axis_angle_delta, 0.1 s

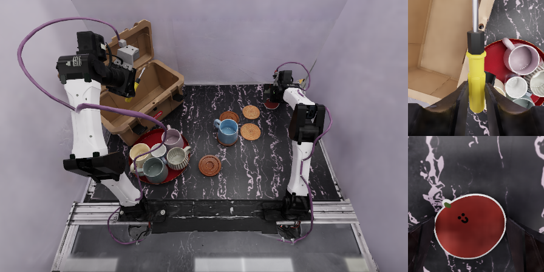R 606 -353 18, 65 -5 -76, -7 -100 0, 87. L 370 308 351, 61 -20 -77, -40 -91 -9, 18. Camera -125 23 852, 51 2 -86, 0 -100 -3

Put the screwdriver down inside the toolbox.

right position: 0.0 0.0 0.0; gripper: 8.2
left position: 4.7 2.5 -2.7; rotation: -0.07 -0.01 -1.00 7.8; gripper: 0.2
